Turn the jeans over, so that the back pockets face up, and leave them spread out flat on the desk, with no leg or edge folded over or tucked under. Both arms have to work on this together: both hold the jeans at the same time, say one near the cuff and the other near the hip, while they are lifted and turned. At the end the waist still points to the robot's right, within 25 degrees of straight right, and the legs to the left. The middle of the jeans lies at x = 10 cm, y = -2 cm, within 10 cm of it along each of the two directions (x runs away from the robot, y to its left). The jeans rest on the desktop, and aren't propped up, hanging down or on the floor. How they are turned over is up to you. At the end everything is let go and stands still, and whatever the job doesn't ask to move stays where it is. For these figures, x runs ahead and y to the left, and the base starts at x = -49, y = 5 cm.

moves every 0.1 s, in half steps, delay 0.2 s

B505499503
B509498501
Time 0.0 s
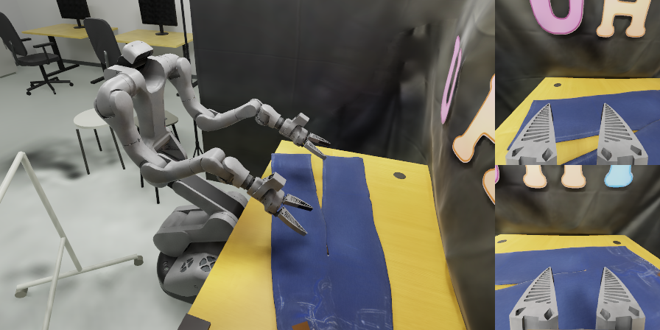C534 R559692444584545471469497405119e415669504 L596683550586540468467497406119e453668612 E500536

B514497501
B518496500
B520495500
B520494501
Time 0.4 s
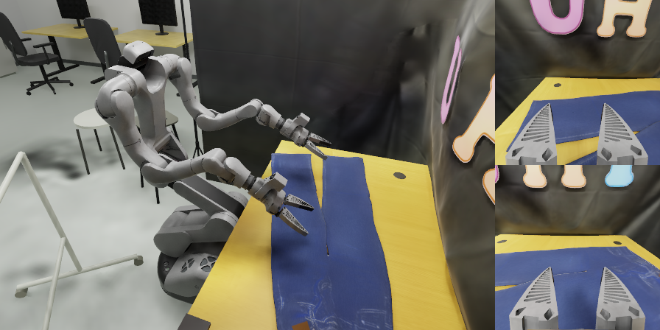C534 R561692443584545471469497405119e416669504 L598683550586540469467497406119e454668612 E500536

B521494500
B521494500
B521494500
B521494500
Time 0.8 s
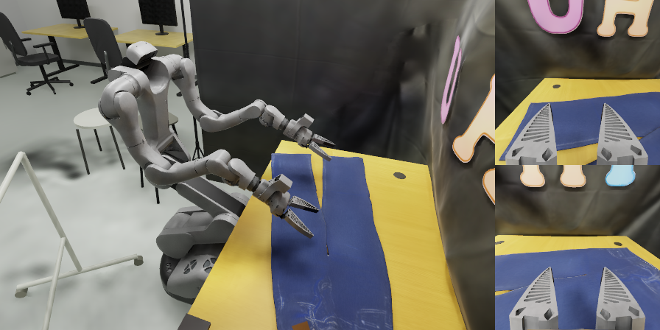C534 R564692441584545471469497405119e420669502 L601683548586540469467497406119e458668610 E500536

B520494500
B520494500
B520494500
B520495500
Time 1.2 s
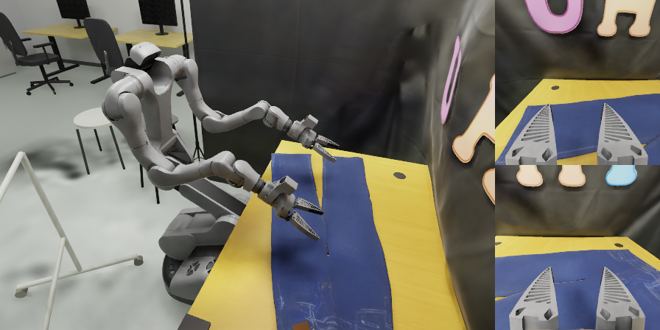C534 R569692438584545471469497405119e425669499 L606683545586540469467497406119e462668607 E500536

B521495500
B521495500
B521494500
B521494500
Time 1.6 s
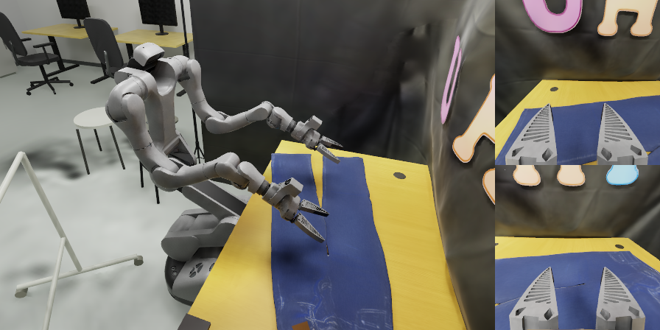C534 R573692436584545471469497405119e429669496 L610683542586540469467497406119e467668604 E500536

B521494500
B521494501
B521494500
B520494500
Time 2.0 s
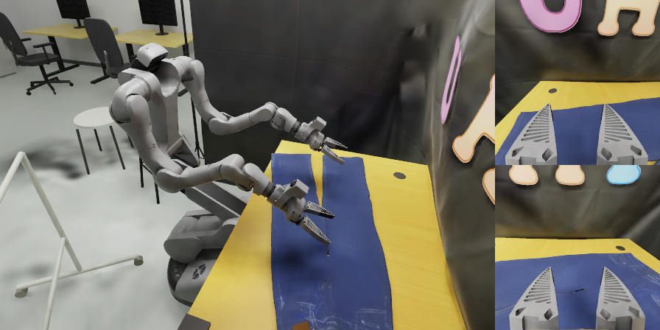C534 R577692433584545471469497405119e433669494 L614683540586540469467497406119e471668602 E500536

B520494500
B520494500
B520494500
B521494500
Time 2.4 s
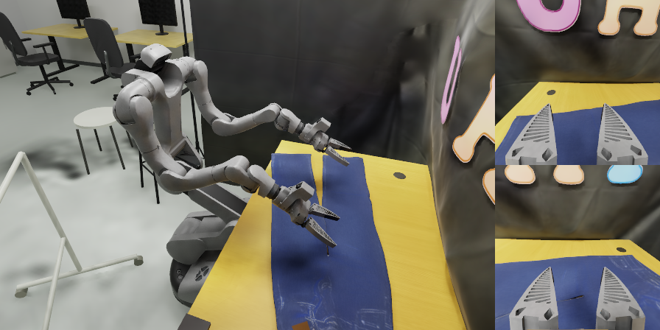C534 R582692431584545471469497405119e437669491 L618683537586540469467497406119e475668599 E500536

B521494500
B521494500
B521494500
B521494500
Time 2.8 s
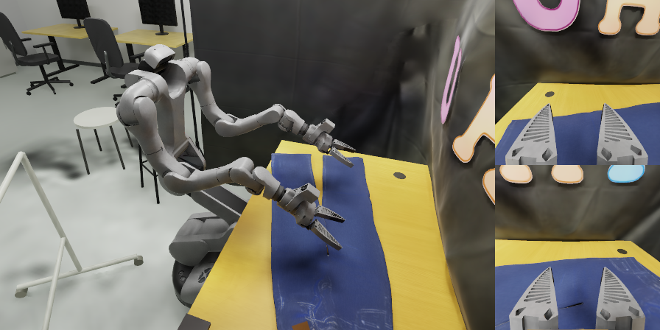C534 R585692429584545471469497405119e441669489 L622683535586540469467497406119e479668597 E500536

B521494500
B520494500
B520495500
B520495500
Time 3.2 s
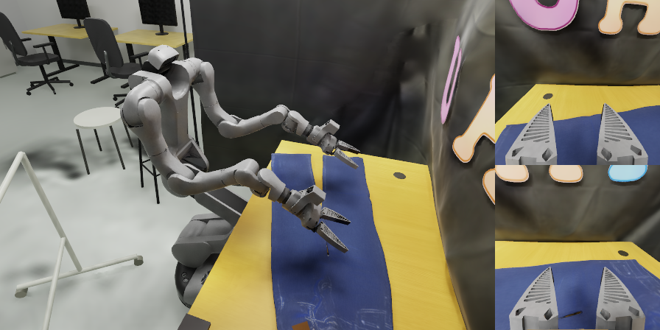C534 R590692426584545471469497405119e446669486 L627683532586540469467497406119e483668594 E500536

B520495500
B521494500
B521494500
B521494500
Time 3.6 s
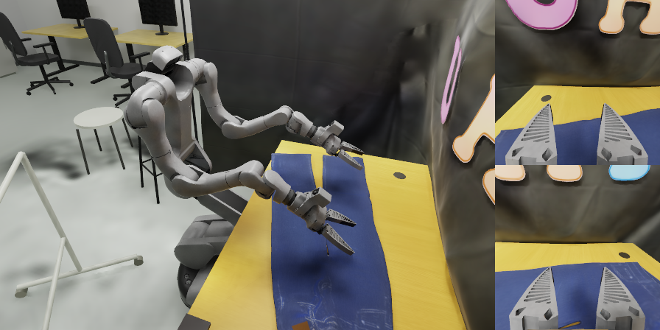C534 R594692423584545471469497405119e450669484 L631683530586540469467497406119e488668592 E500536

B521494500
B521494500
B521494500
B521494500
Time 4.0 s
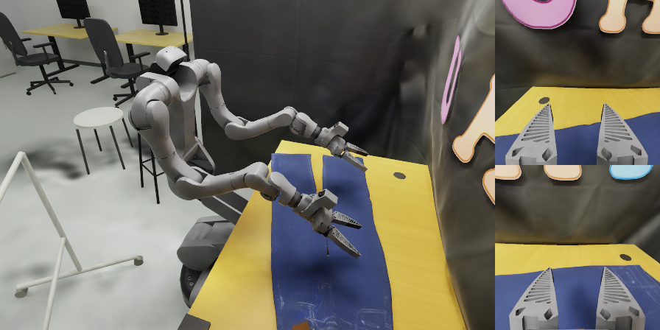C534 R598692421584545471469497405119e454669481 L635683527586540469467497406119e492668589 E500536

B521494500
B520494500
B520494500
B520494500
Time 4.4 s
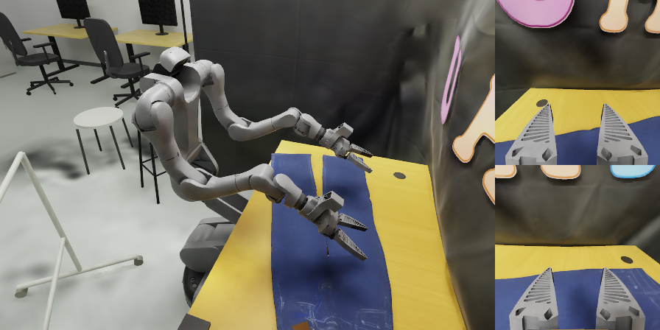C534 R603692418584545471469497405119e458669478 L640683524586540469467497406119e496668587 E500536

B520494500
B521494500
B521494501
B521495500
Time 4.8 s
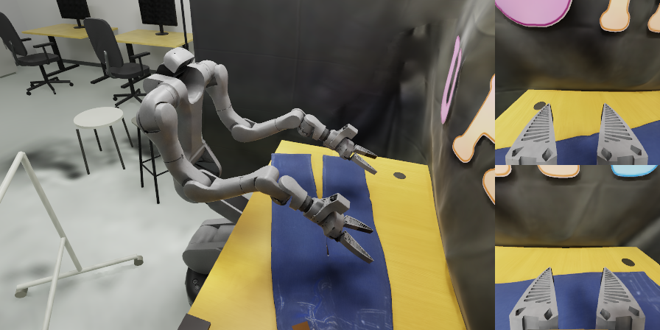C534 R606692416584545471469497405119e462669476 L643683522586540469467497406119e500668584 E500536

B521495500
B521495500
B520494500
B520494500
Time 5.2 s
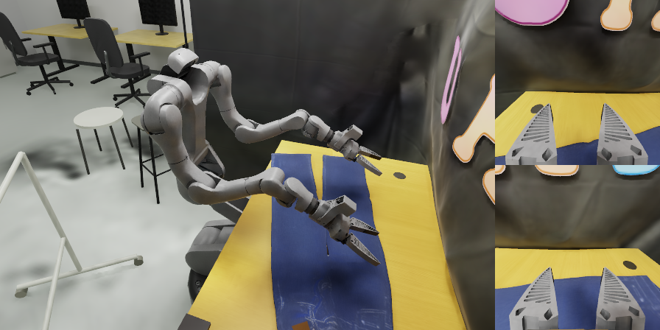C534 R611692413584545471469497405119e467669473 L648683519586540469467497406119e504668582 E500536

B520494500
B516495500
B511496500
B507497500
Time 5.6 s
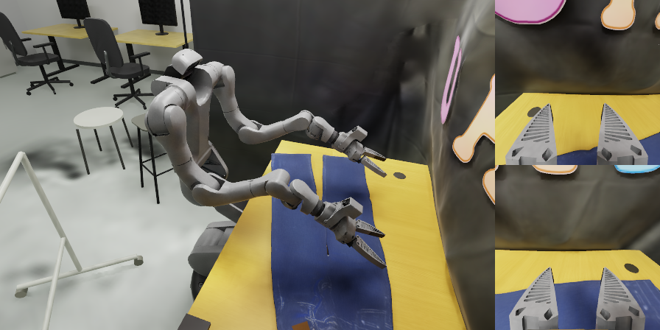C534 R615692411584545471469497405119e470669471 L652683517586540469467497406119e508668579 E500536

hold
hold
hold
hold
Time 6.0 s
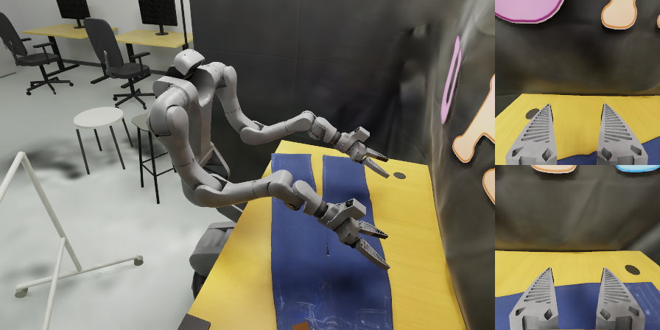C534 R617692410584545471469497405119e472669470 L654683516586540469467497406119e510668578 E500536

hold
B502494500
B503490500
B504485500
B504482500
B505480500
B505480500
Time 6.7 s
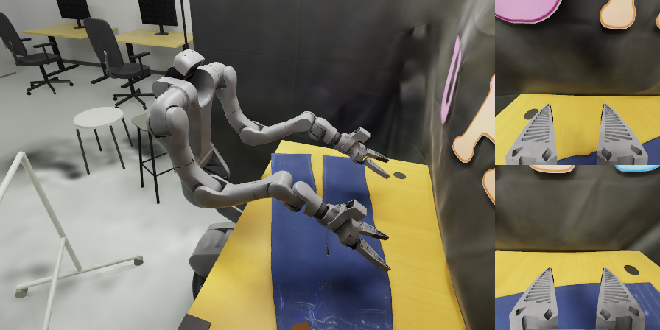C534 R617692408584545471469497405119e472669468 L654683514586540469467497406119e510668576 E500536

B505480500
B505480500
B505480500
B505480500
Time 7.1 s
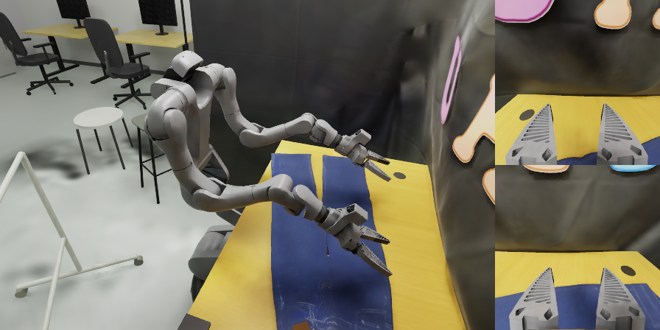C534 R616692403584545471469497405119e472669464 L653683509586540469467497406119e510668572 E500536

B504484500
B503489500
B502493500
hold
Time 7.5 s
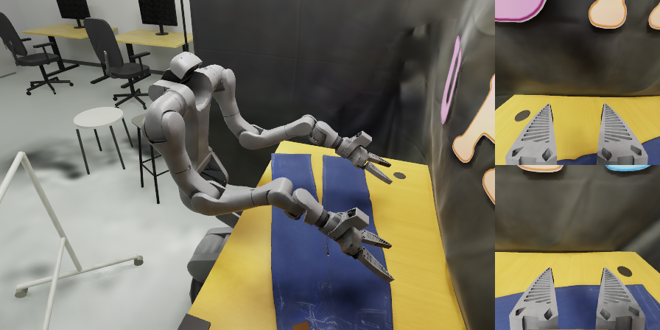C534 R616692399584545471469497405119e471669459 L652683505586540469467497406119e509668568 E500536

hold
hold
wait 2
R493500485500498500460 L498506526501498502460
R486500471501496502460 L495512550501496504460
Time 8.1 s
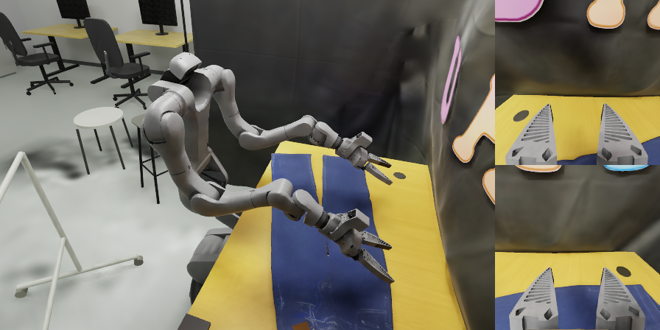C534 R615692398584545471469497405119e471669458 L652683504586540469467497406119e509668567 E500536

R482502458501496504460 L494520565501496504460
R481504456501496504482 L493522568501496504483
R480506454501496504492 L492524572502494506493
R486506471 L491518543
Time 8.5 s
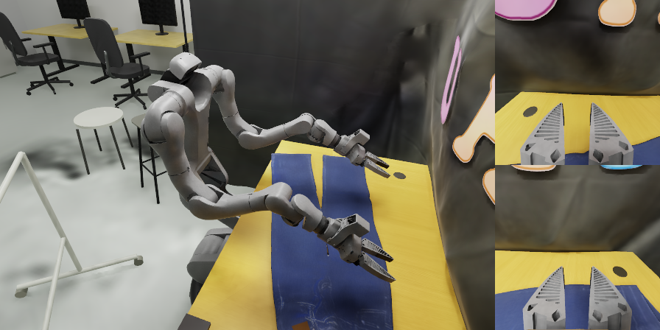C534 R613692393585546473471498404066e470669454 L652684512586541471469497405066e508669570 E500536

R486506471499496503500 L491516543501498504500
R484508465501494502500 L492520558501496504500
R480508452501496502500 L493524574502494506500
R488504470 L493518542
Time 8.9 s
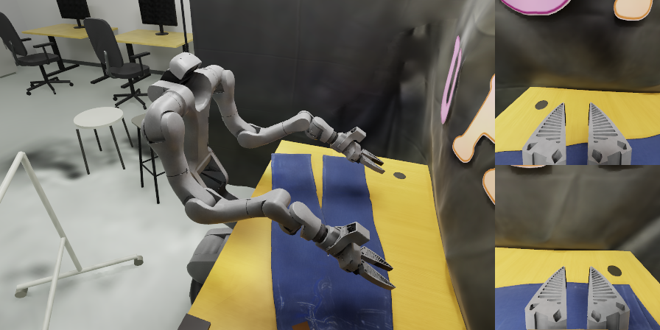C534 R610693386584548476474497403057e469669447 L651688525586543474473497404057e505670575 E500536

R488504470501496502500 L494516544501498504500
R484508465501494504500 L492520558501498504500
R480508452 L492524572501494504500
R488504470 L493518542
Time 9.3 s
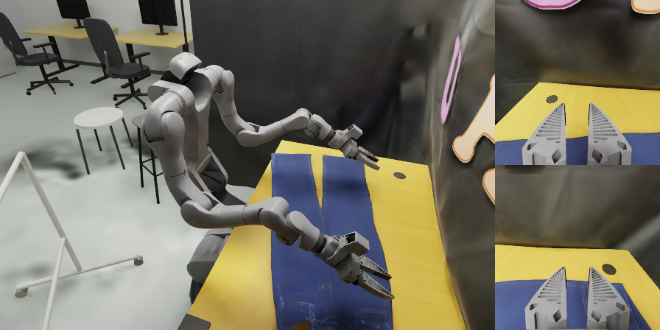C534 R607695379584550479477498403057e468668441 L651691537586546477475497403057e503670579 E500536

R489506472501496502500 L492518540501498504500
R484510465501494502500 L494518557501498504500
R479508450501496502500 L493524574502494506500
R488506470 L494520544
